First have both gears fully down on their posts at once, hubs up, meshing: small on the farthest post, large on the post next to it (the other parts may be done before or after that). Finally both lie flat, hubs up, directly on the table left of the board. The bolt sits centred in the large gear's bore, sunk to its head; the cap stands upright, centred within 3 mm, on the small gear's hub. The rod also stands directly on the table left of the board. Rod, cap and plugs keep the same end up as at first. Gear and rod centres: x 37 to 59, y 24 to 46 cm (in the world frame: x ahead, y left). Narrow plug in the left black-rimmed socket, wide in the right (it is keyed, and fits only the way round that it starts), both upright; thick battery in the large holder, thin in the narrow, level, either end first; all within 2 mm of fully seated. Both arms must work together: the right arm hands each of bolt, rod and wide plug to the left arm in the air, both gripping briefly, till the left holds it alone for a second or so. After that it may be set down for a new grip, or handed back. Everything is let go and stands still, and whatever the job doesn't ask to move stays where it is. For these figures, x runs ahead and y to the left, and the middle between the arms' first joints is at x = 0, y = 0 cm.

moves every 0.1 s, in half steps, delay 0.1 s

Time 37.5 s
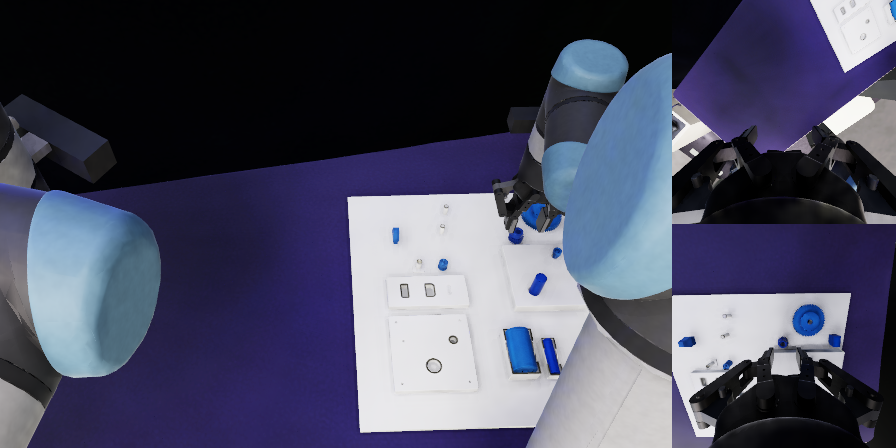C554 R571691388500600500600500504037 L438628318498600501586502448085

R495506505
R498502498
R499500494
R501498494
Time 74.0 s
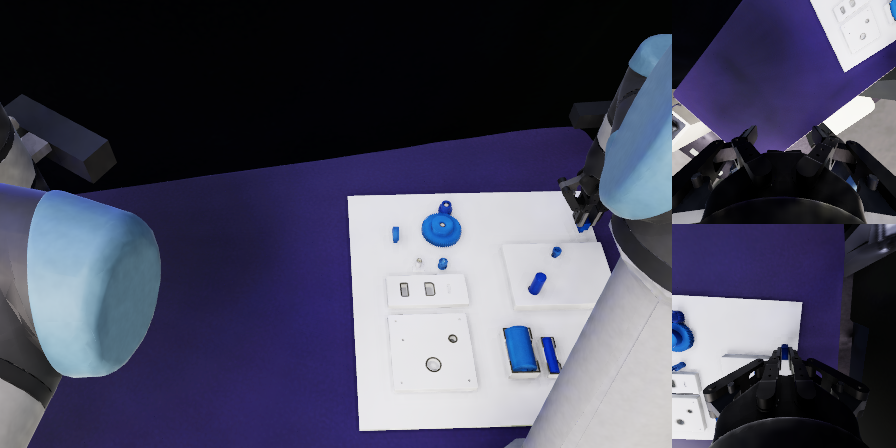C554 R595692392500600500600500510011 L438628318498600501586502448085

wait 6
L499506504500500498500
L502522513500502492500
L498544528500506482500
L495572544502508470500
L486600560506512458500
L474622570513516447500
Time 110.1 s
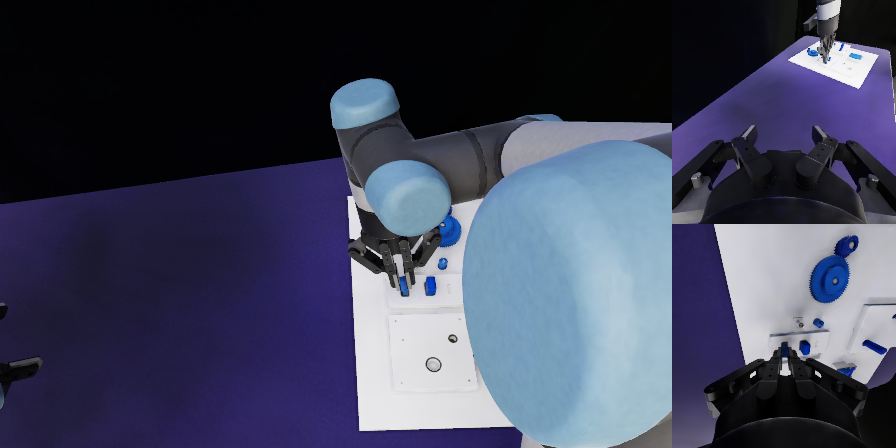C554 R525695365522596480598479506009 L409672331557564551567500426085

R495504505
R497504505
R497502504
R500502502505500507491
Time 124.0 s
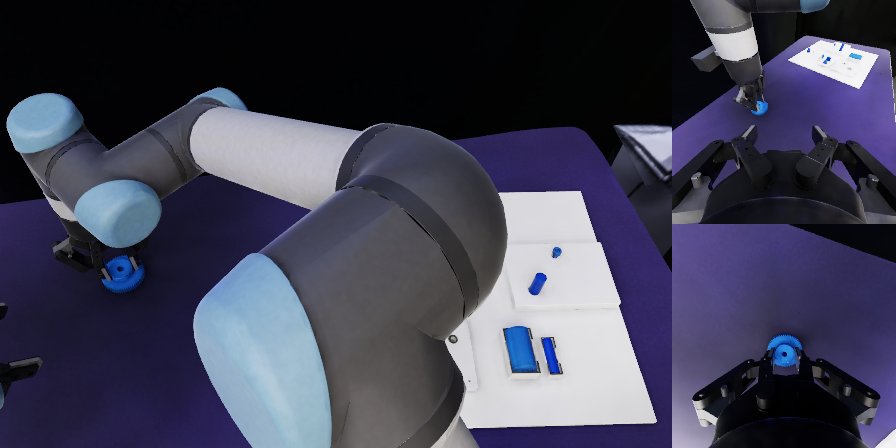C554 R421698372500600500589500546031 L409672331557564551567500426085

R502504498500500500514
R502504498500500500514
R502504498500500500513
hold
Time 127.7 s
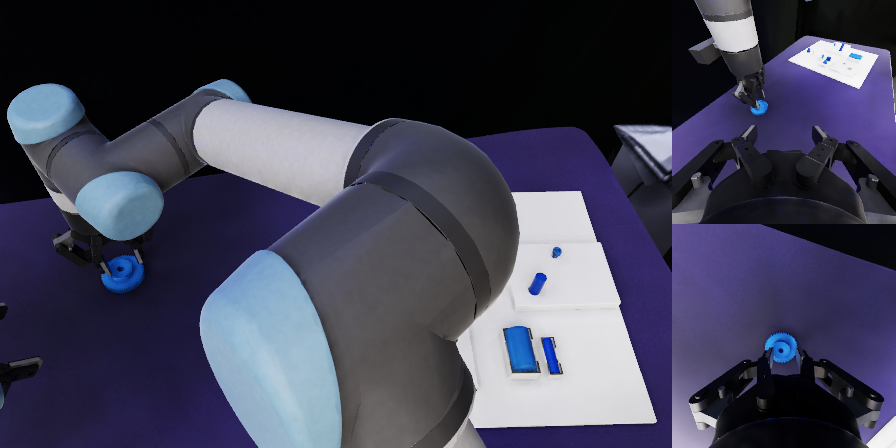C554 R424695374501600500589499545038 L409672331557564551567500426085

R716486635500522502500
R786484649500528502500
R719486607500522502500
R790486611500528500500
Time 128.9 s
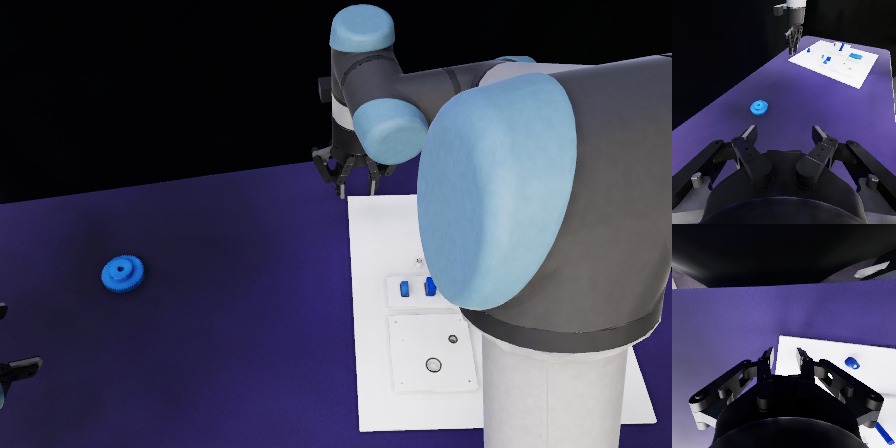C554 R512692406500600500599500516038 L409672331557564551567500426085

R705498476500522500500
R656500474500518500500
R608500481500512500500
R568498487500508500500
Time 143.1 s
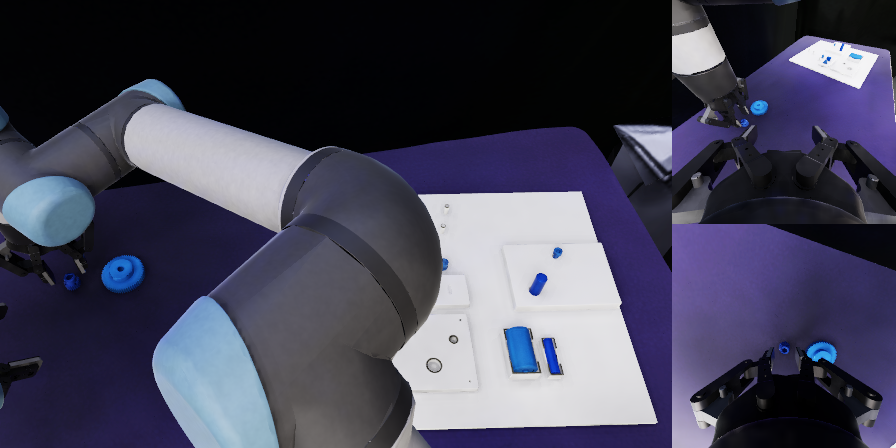C554 R403695368500600500589500546035 L409672331557564551567500426085

R582490557500508500500
R639480591500512500500
R699472619500518500500
R755466632500522502500
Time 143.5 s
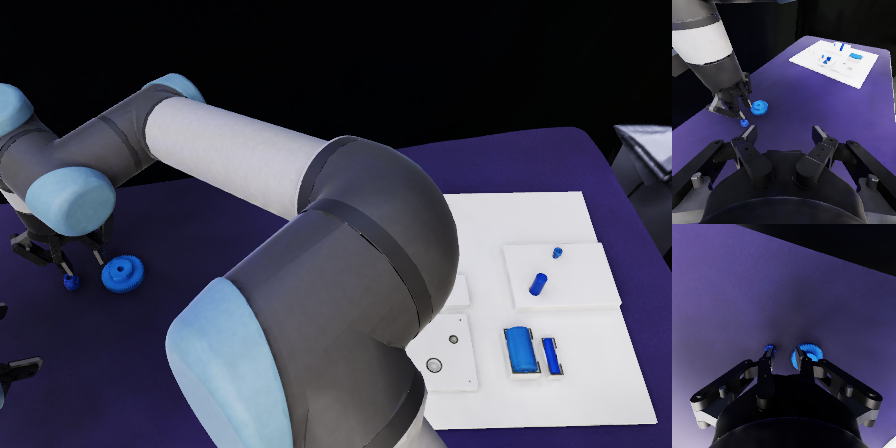C554 R411694374501600500590499544035 L409672331557564551567500426085

R713470606500518502500
R751470599500520502500
R687478566500516500500
R734478563502520500500
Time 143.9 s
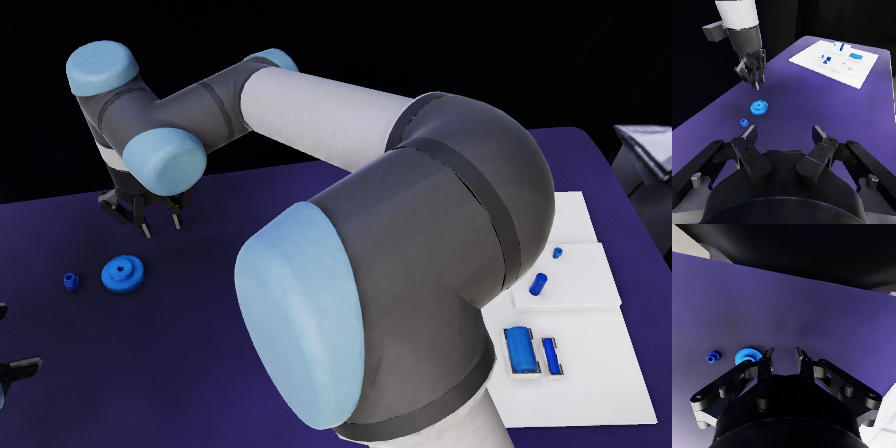C554 R438692388500600499593500536035 L409672331557564551567500426085

R781478552502524500500
R735482537502520500500
R775484520502522500500
R705488506500516500500
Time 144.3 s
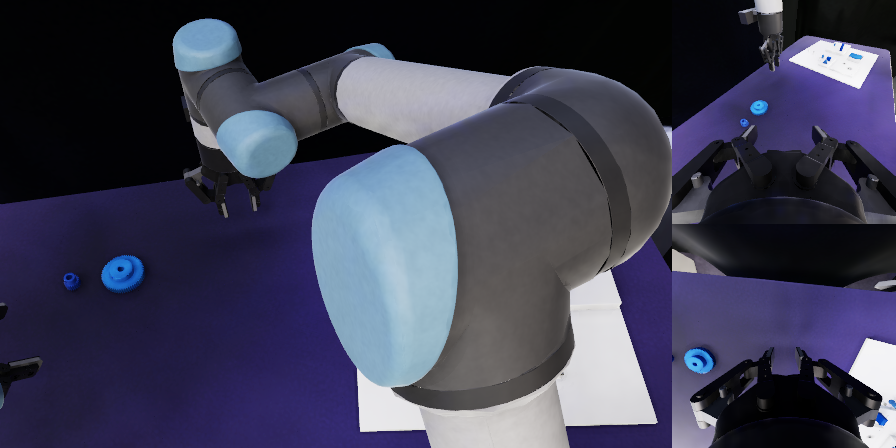C554 R467690395500600500596500528035 L409672331557564551567500426085

R739492487500520500500
R762496465500522500500
R713496463500518500500
R727500443500520500500
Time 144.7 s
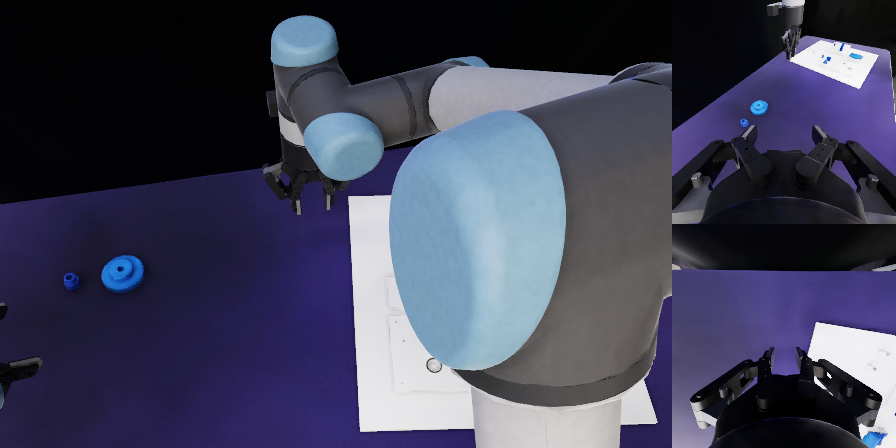C554 R496689395500600499598500520035 L409672331557564551567500426085

R723506424502522500500
R720510407502522500500
R702512399502522500500
R668512405500518500500
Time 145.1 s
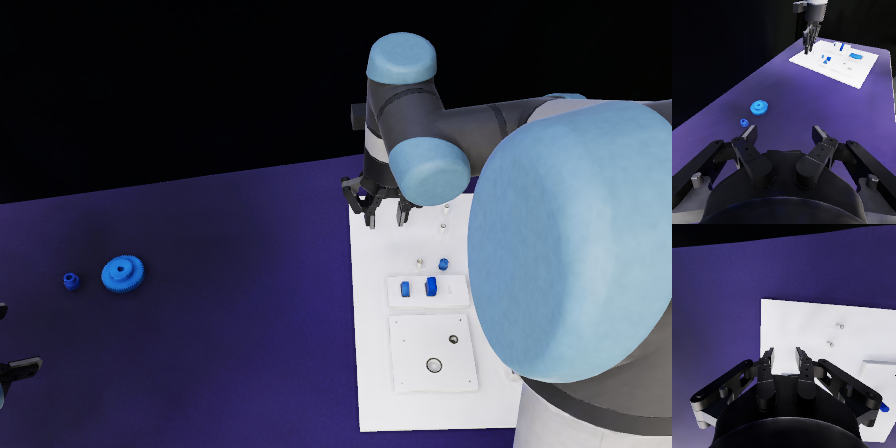C554 R522690387500600500599500511035 L409672331557564551567500426085

R621510424500514500500
R578506446500510500500
R545504468
R524500480
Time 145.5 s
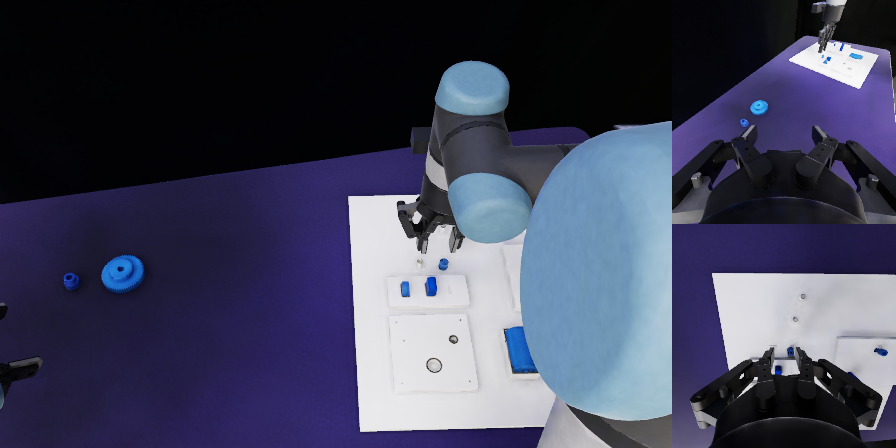C554 R539692378500600499600500505035 L409672331557564551567500426085

R512498490
R507498493
R505498495
R503498496
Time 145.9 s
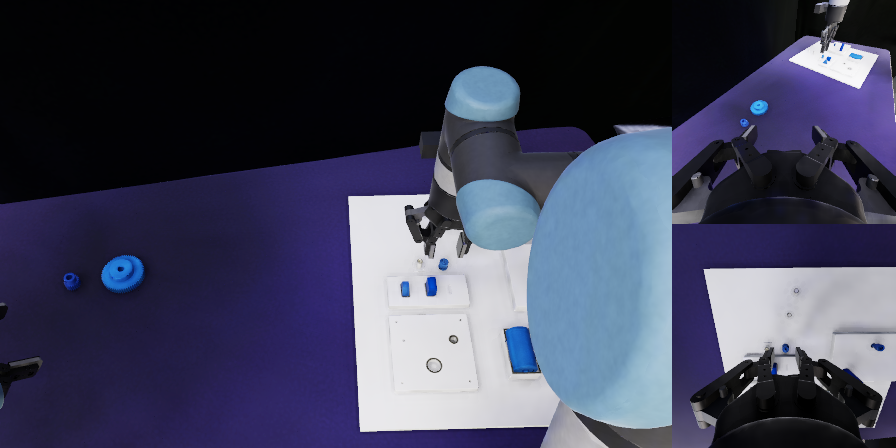C554 R541692377500600500600500504035 L409672331557564551567500426085

hold
hold
hold
hold
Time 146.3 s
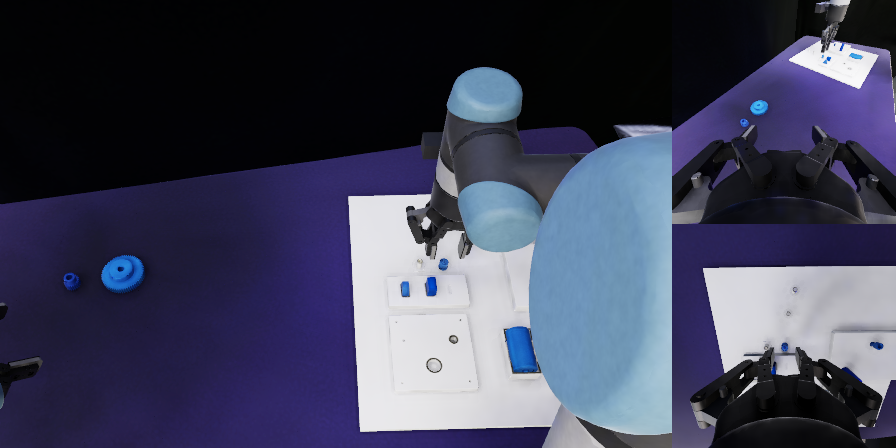C554 R541692376500600500600500504035 L409672331557564551567500426085

hold
R500510500500500500490
R500520498500500500490
R500528498500500500490
R501534496
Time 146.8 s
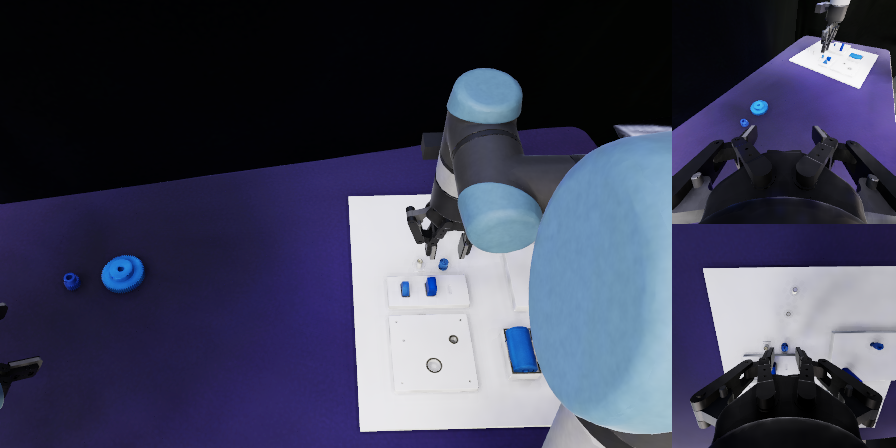C554 R541692376500600500600500504032 L409672331557564551567500426085

R501530496
R500528498
R500528498
R500526498
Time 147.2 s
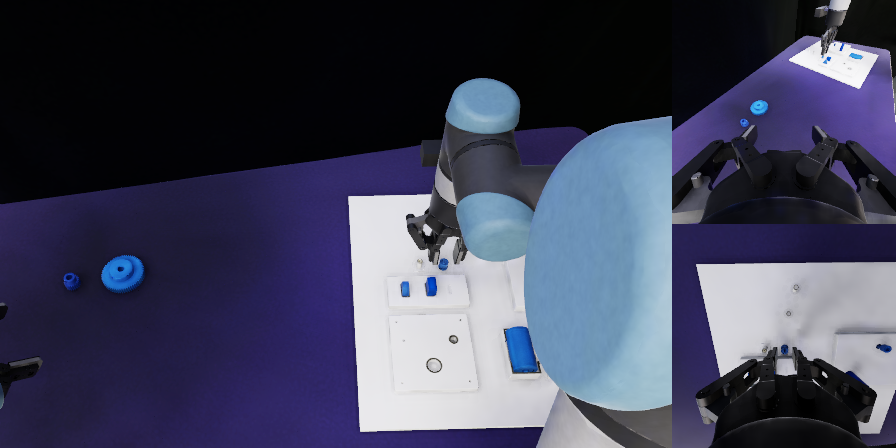C554 R541695376500600500600500504025 L409672331557564551567500426085

R500524498
R500520498
R500516498
R500512498
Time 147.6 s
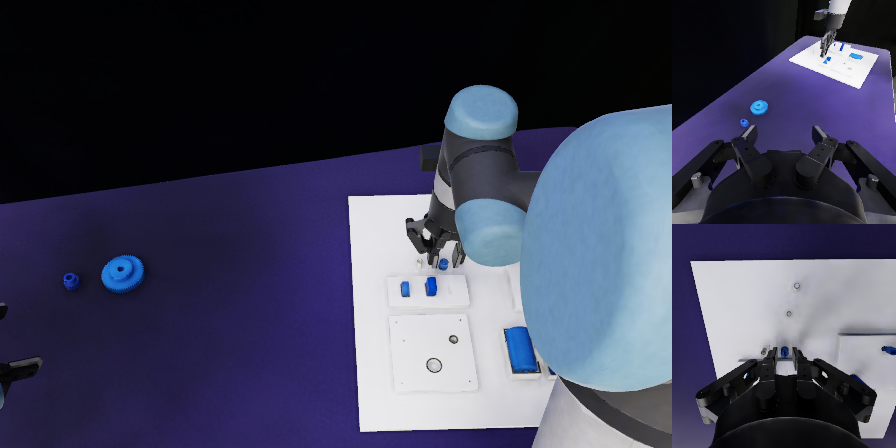C554 R541697376500600500600500504025 L409672331557564551567500426085

R500510498
R500508498498500500491
R500508498498500500491
R500506498498500500486
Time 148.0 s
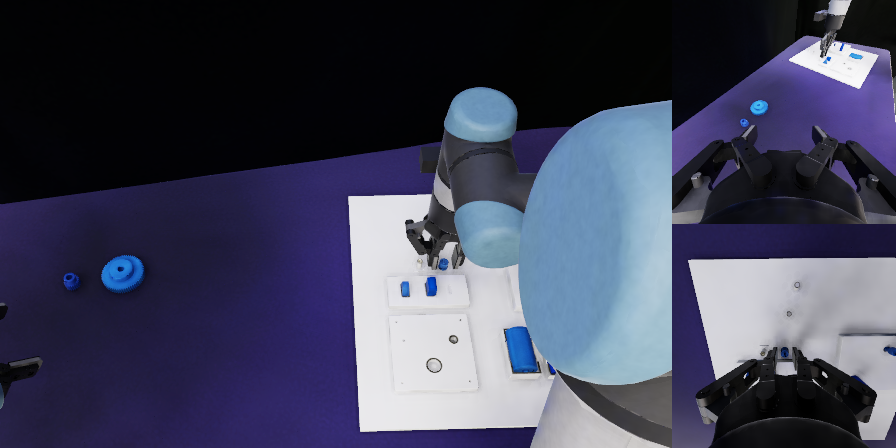C554 R541698376500600500600500504025 L409672331557564551567500426085

R500504498500500500486
R500500500500500500485
R500498500500500500490
R500496500500500500492
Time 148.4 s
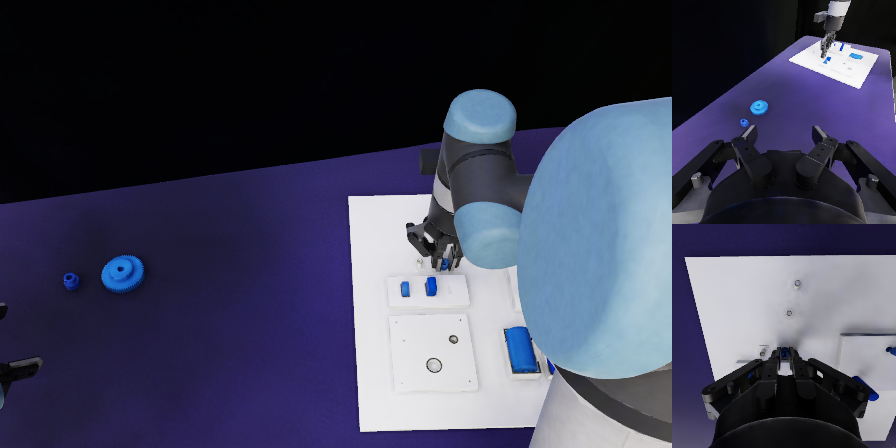C554 R541699376500600500600500504013 L409672331557564551567500426085

R500494500500500500494
R500488500500500500494
R500484500500500500494
R500470502
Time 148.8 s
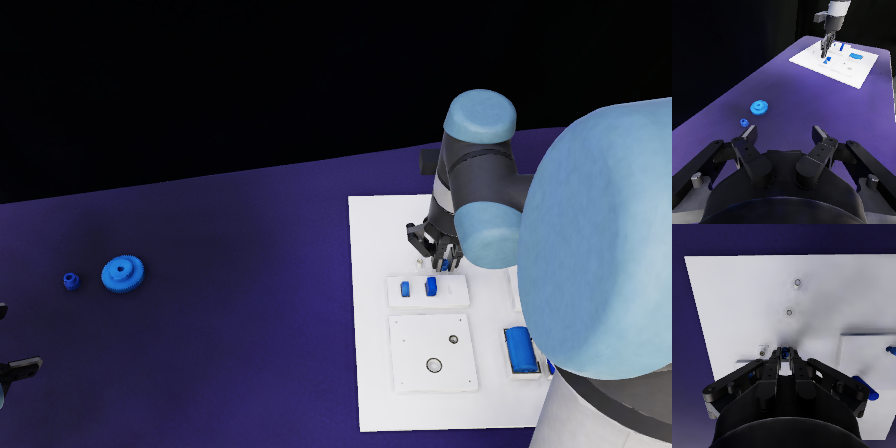C554 R541699376500600499600500504012 L409672331557564551567500426085

R499456504
R499458506
R501466506
R501476506
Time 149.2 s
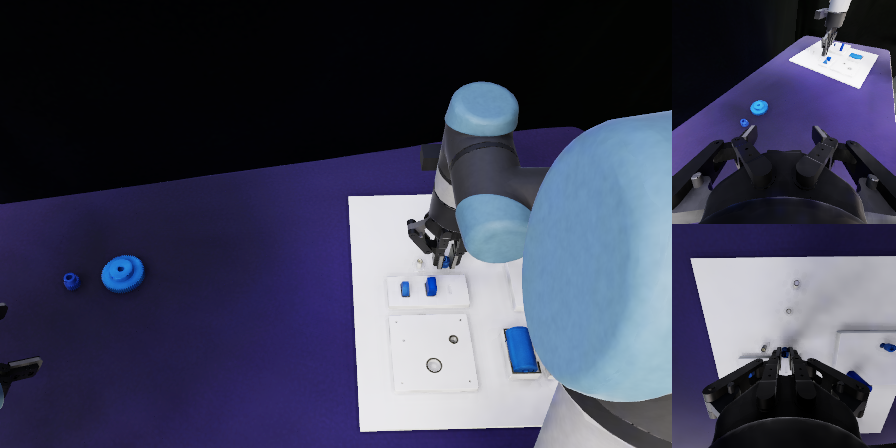C554 R541696375500600499600500504012 L409672331557564551567500426085

R499482506
R499486506
R499488506
R499490504
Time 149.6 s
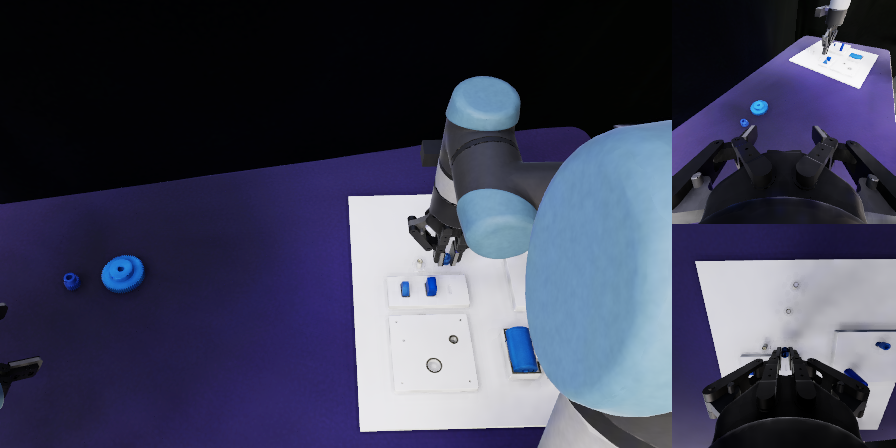C554 R541694375500600499600500504012 L409672331557564551567500426085

R499494504
hold
hold
hold
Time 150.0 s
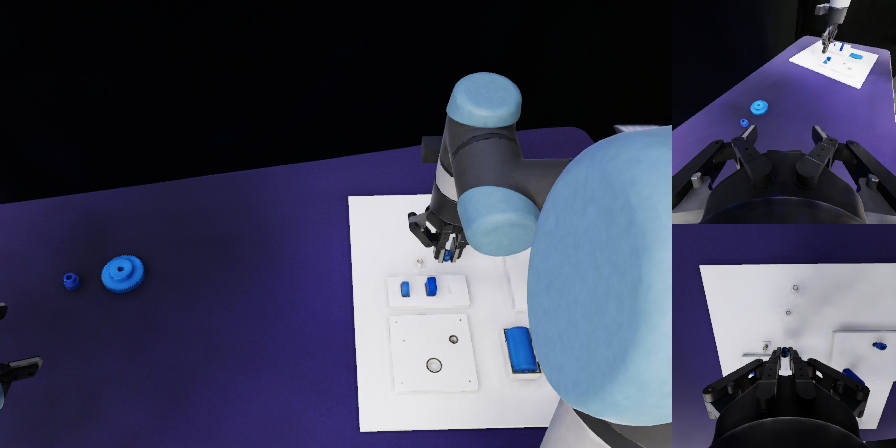C554 R541693376500600500600500504012 L409672331557564551567500426085

hold
R493502505
R472498517500496500490
R440494537500492500490
R396490559500486500490
R346488575500482500490
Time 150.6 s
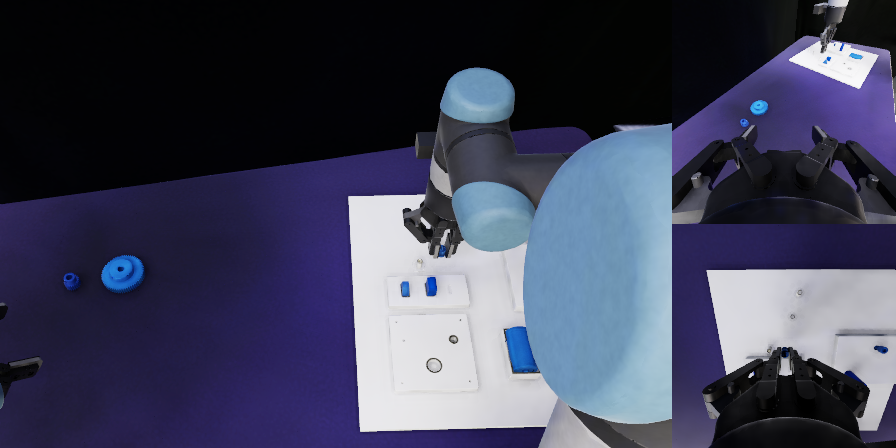C554 R538692378500600500600500505012 L409672331557564551567500426085

R295486586498478500490
R247488584498474500490
R290492560498480500490
R256496545498478500490
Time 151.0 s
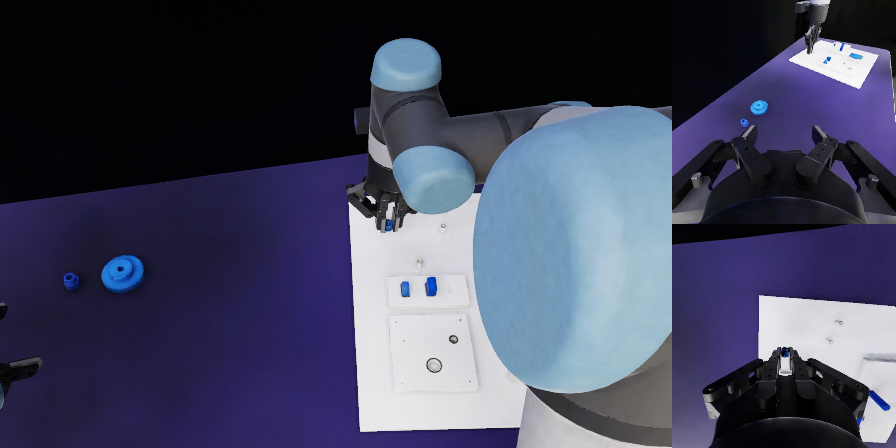C554 R516690389500600501599500514012 L409672331557564551567500426085

R224500524498476500490
R273502514498480500490
R234506492498476500490
R205512466498474500490
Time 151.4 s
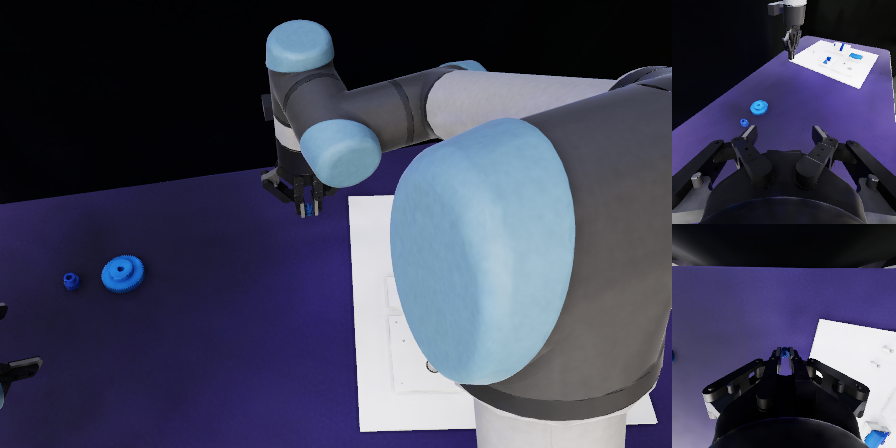C554 R487689394500600500597500523012 L409672331557564551567500426085

R260512464498480500490
R235516437498478500490
R307516445498484500490
R281520420498482500490
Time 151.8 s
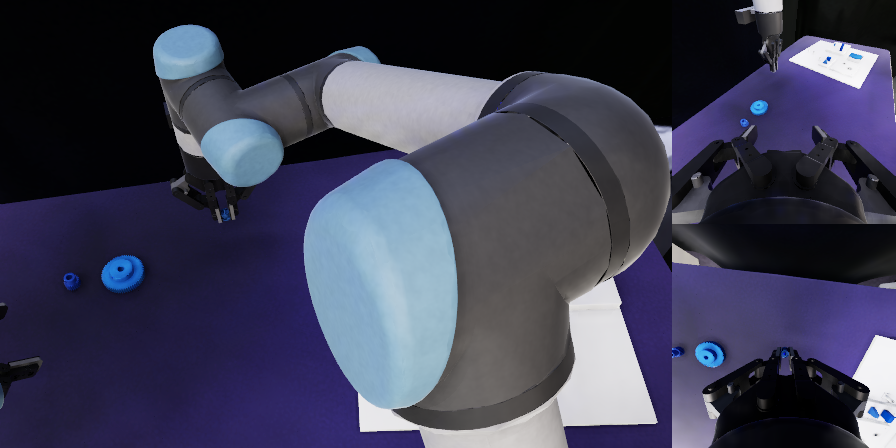C554 R455689390500600500595500532012 L409672331557564551567500426085

R266522396498480498490
R310520411498484498490
R305522394498482498490
R320524389498484500490
